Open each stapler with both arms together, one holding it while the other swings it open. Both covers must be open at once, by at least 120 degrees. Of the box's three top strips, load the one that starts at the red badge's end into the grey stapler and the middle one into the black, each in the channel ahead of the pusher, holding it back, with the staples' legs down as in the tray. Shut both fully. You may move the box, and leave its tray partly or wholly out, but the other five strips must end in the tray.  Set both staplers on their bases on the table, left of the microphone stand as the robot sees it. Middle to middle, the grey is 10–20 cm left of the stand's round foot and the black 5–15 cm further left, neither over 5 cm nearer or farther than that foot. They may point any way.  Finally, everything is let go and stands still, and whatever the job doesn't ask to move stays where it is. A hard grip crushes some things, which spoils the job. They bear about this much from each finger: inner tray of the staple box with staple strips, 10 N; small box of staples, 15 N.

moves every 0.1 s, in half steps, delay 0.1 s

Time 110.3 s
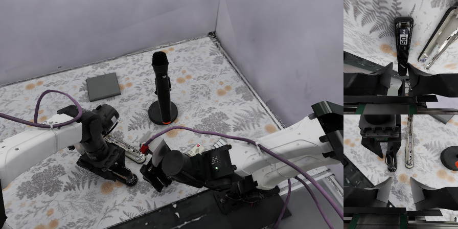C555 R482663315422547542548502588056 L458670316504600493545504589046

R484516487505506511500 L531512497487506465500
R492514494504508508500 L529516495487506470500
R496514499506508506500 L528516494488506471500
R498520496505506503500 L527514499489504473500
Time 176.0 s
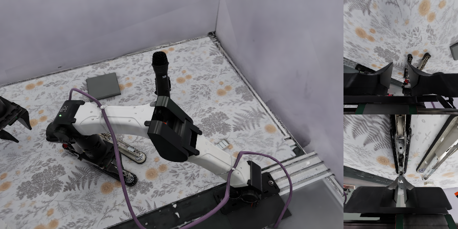C555 R460670317514599493545500589012 L386647339485599506542501591046

hold
R499496502
R499496502
R499496502
R499496502
R499496502
R499496502
R499496502
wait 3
R500496500501500503507
R500496500501500503507
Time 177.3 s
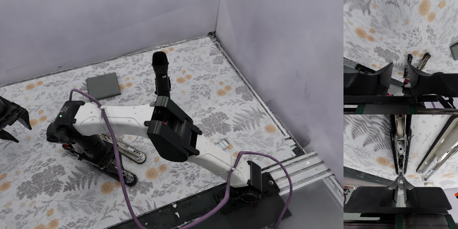C555 R459670317514599493545500589012 L386647339485599506542501591046

R500496500501500503506
hold
R502504501
R503506499
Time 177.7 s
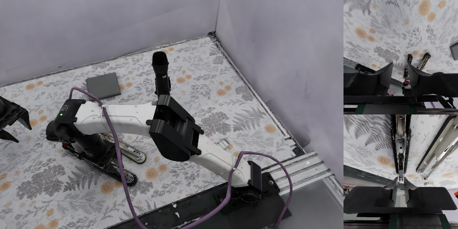C555 R459669317512599494545500589018 L386647339485599506542501591046

R503504499
hold
R500492500
R500486500
R500478500
R500470500
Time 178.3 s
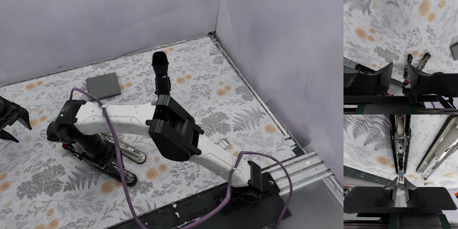C555 R460669317513599493545500589018 L386647339485599506542501591046

R497472501
R500478500
R503488499
R503492499
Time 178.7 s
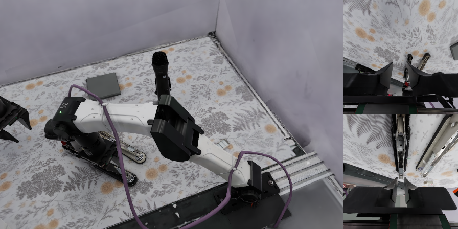C555 R459667317512599494545500589018 L386647339485599506542501591046

R500492500
R500492500
R500492500
hold
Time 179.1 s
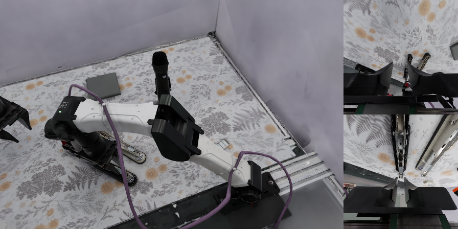C555 R459665317512599494545500589018 L386647339485599506542501591046

hold
hold
hold
hold
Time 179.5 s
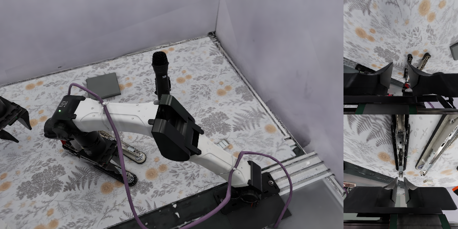C555 R460665317512599494545500589018 L386647339485599506542501591046

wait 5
R499488502 L521510519501500503506
R502474501 L542520538501502506506
R504464501 L556528554503504507500
R518476502506502506507 L564536566504504508500
R529488503510502514507 L557538573506502509500
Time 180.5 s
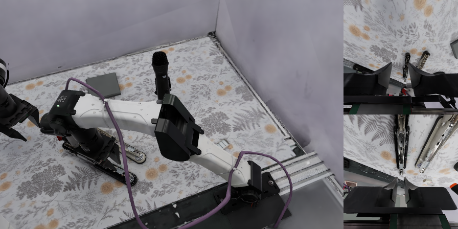C555 R459660317509599494545501589019 L395651343484599505546503589052

R533494505515502522505 L549532575509500511500
R516482508519504537507 L549526578511500512500
R500484514525504545506 L552526577511500512500
R497496515524504544505 L553526576509500511500
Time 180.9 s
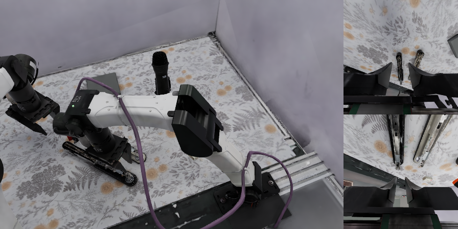C555 R467658317502600498545501589029 L404656352481598507549503587052

R499506516525506543507 L553528576509500511500
R496508514525506543506 L554530574509498511500
R497508512525506543505 L552528570509498511500
R500502514527506549507 L534518551508498510500
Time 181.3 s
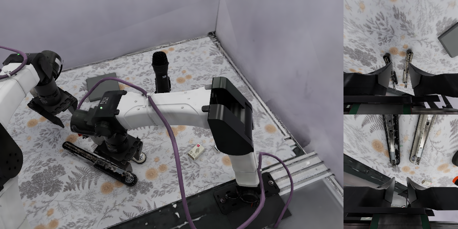C555 R472659318486599507546500589035 L413661362478597510551503586052

R503500514530508553507 L515510532506496509500
R508500513532508557519 L497502515506496506500
R503496514532508560515 L494496513506496506500
R498500518533508563510 L492498512504496505500
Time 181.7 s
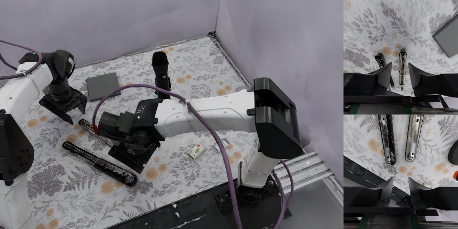C555 R480660319466592519546499589056 L416663364477597511551503586052

R494502520532508564500 L492498512504496505500
R490508522532508564500 L495498511505496503500
R485508523532506564500 L496500509
R479510525533506563500 L499504504
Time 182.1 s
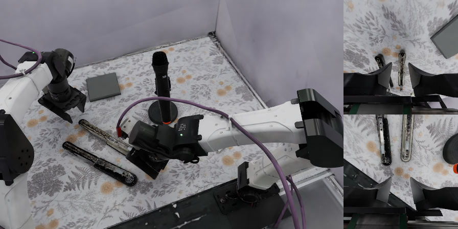C555 R485664321446578531548499588056 L416662365475596513550502587052

R474508526531504559500 L499504502
R470500523528504552500
R468492522524502547500
R469486518522502543500
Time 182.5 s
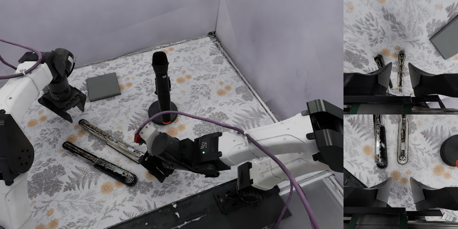C555 R486669324433563539549499587056 L415662366474596513549501587052

R474488514520502539500
R480490513517502535500
R481492511517502533500
R483494511515502529500
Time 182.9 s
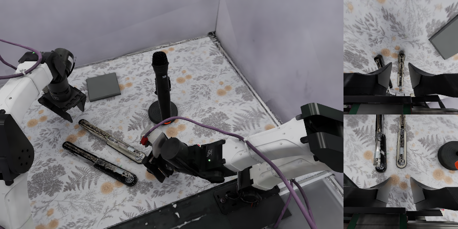C555 R485670325426553542549499587056 L415662366474596513549501587052

R487494508512502522500
R489490505510502518500
R491488503506502516500
R494492501505502511500
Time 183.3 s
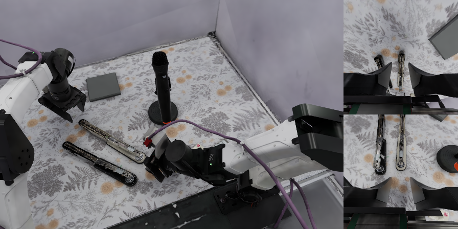C555 R483669326422545544549500587056 L415662366474596513549501587052

R497498501504502508500
R500502500503502507500
R500502500504502505500
hold
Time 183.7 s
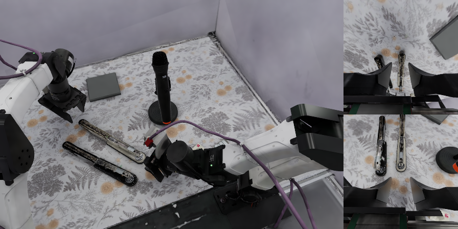C555 R484670326422544545550499587056 L415662366474596513549502587052

R494492501
R494492501
hold
hold
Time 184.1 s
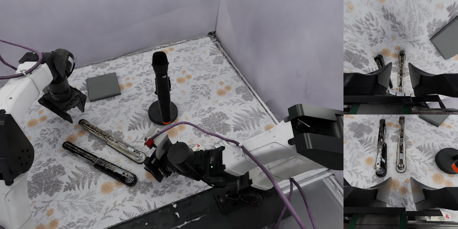C555 R483669327421541546550500586056 L415662366474596513549502587052

R501504498
R501504498
R476494508502498508500 L504518512501502496500
R450486517502498518500 L506536523500504493500
R439496527503500517500 L506554523500504493500
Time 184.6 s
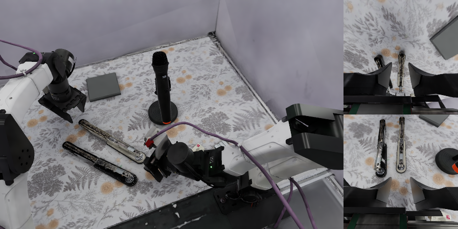C555 R482670327421541546550499586056 L415663366474596513549502587052

R434498531503500517500 L507560519500506493500
R429484532504500519500 L503554509501504496500
R429474528503498521500 L502544504
R437468523503498521500 L501536503502502497500
